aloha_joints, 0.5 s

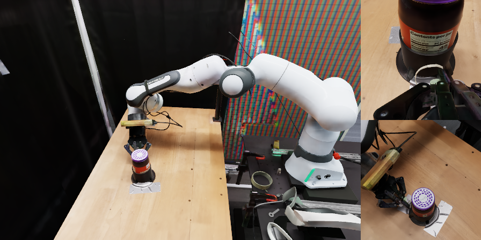R joints -18 72 17 -53 30 99 52, 700 64 34, -20 76 -62, 97 26 0, 3. Camera 413 676 730, 13 -80 -58, -99 -16 0
[-0.322, 1.249, 0.293, -0.920, 0.529, 1.721, 0.914, 0.03]

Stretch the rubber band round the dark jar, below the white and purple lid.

[-0.332, 1.253, 0.286, -0.909, 0.528, 1.704, 0.907, 0.12]
